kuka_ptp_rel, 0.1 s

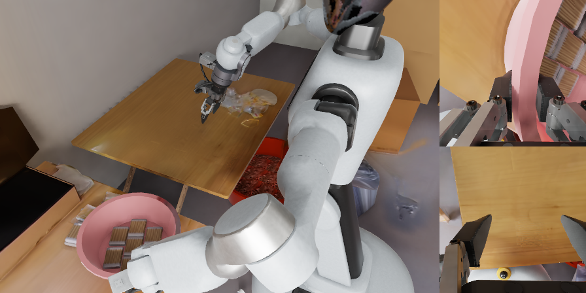R joints 27 48 -67 116 155 -7 80, 447 -107 212, 31 -3 -95, -11 -99 0, 74. L joints 69 7 8 -97 -155 20 -7, 369 456 61, 43 -31 -85, 68 -51 53, 21. Camera -51 834 970, 33 -69 -65, -90 -43 0

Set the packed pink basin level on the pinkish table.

R: GRIP(72.4)
L: PTP_REL {A1 -0.17, A2 0.18, A3 -0.33, A4 -0.22, A5 -0.46, A6 0.10, A7 -0.54}
L: GRIP(0.0)
